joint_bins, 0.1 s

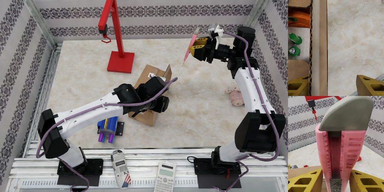R joints -5 87 77 -10 -69 -10, 396 -181 350, 42 90 -14, 88 -44 -16, 29. L joints -59 92 84 -49 -10 -35, 224 -44 215, 43 -39 -81, -43 -88 19, 45. Camera -169 3 956, 49 2 -87, 0 -100 -2

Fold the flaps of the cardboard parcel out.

128 128 128 128 128 128 0 128 127 127 129 128 128 122
